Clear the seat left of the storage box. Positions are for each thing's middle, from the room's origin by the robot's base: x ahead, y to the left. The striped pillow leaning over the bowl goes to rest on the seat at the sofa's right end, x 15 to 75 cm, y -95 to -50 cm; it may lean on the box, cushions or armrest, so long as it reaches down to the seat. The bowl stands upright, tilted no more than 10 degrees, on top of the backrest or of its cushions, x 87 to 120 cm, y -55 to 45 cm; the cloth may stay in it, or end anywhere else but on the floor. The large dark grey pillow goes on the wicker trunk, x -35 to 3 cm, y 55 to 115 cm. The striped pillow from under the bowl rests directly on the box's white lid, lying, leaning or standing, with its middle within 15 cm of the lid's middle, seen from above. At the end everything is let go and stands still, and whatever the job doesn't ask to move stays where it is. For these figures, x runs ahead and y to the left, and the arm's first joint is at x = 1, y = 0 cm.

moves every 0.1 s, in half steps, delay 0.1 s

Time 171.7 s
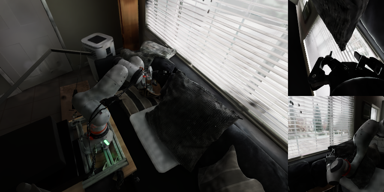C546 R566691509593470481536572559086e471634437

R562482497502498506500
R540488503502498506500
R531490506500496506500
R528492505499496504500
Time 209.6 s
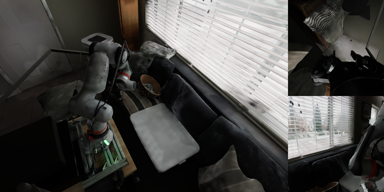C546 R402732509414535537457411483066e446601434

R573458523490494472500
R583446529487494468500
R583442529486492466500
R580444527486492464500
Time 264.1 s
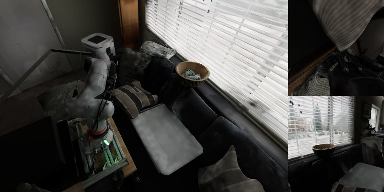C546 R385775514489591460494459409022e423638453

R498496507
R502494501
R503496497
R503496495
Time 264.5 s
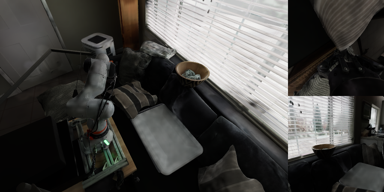C546 R384775515489591461494460409021e423639453

R502496493
R502496493
R502496493
R502496493
R502496493
R502496493
R502496493
R502496493
R502496493
R502496493
R502496493
R502496493
R509512493499500496490
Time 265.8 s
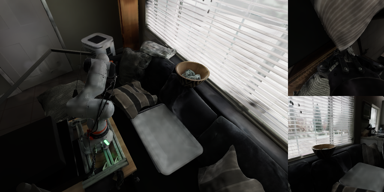C546 R385775515489591461495460408021e423639453

R515526494500500492490
R521540494501500487490
R526550497500500485490
R530552496502500485490
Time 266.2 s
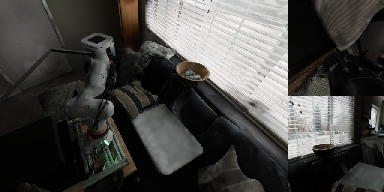C546 R387777513493591460496459409021e422639453

R534550495502500485490
R538546496502500485490
R540542495503502487490
R540542495503502487490
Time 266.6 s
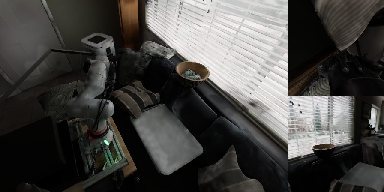C546 R393781510499591458497458409021e422641453

R540542493503502487490
R532548495502502485490
R523552500502504485490
R514552504504504484490
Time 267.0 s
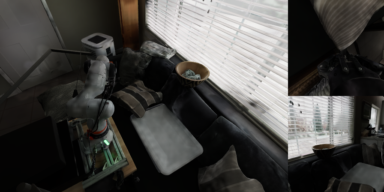C546 R399784508505590457497457410021e422642453

R505544511504506486490
R502542516505508488490
R501540518505508488490
R503542520505508488490
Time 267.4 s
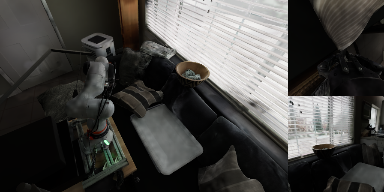C546 R401787507508590457496457410020e420644453

R503542518504508486490
R505544517504508486490
R502538516505508488490
R500532516504506491490
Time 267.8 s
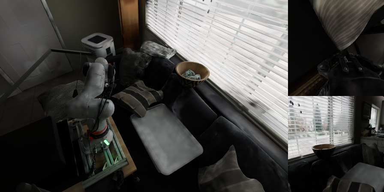C546 R402790507511590457495458409020e419646453

R500526516504506493490
R499524517504506493490
R499522517502506493490
R498522515502506493490
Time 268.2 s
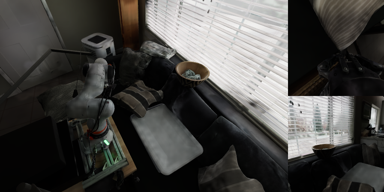C546 R402791507512590458494458409020e418648453

R498518515503506495490
R496512514503506497490
R496504514
R495498512
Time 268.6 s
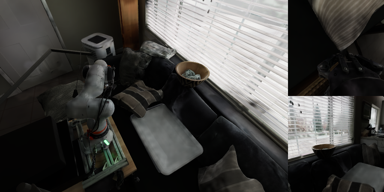C546 R402795508514590458491459409020e417651453

R496494507
R495492504
R496494501
R496494499
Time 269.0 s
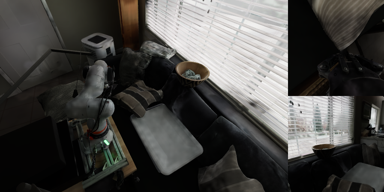C546 R402794509514590459490460409020e417652453

R495496497
R495496497
R495496497
R495496497
R495496497
R495496497
R497496497
R497496497
R499498496
R500498494
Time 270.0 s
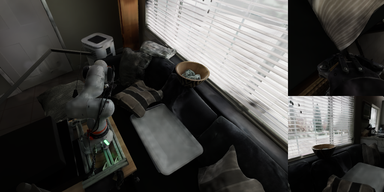C546 R402794510513590459490460409020e417651453

R500498494
R500498494
R501500496
R501500496
R501502498
R501502498
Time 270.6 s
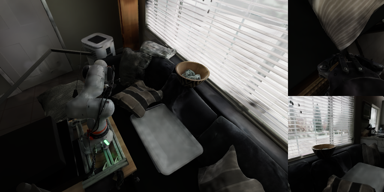C546 R401794509513590459490460409020e417651453

hold
hold
R502502499500500500529
R502502499500500500529
R502502499500500500529
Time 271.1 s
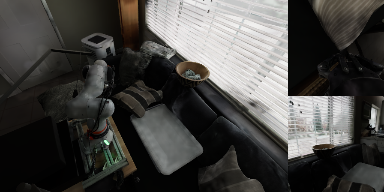C546 R401794509513590458491459409027e417651453

R503500503500500500521
R502500506502500499512
R502500506
R502500506
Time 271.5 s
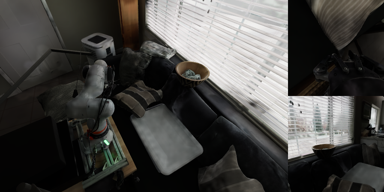C546 R402794508513590458491459409048e417651453

R501500504
R501502504
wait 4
R488462522504504499500
R474424542505508496500
R478404562515518494500
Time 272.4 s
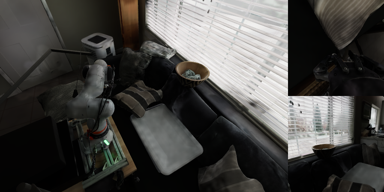C546 R401791511513591460490461408048e417648453

R484398569522528490500
R501414564527536486500
R516436558531540485500
R531456552533540483500
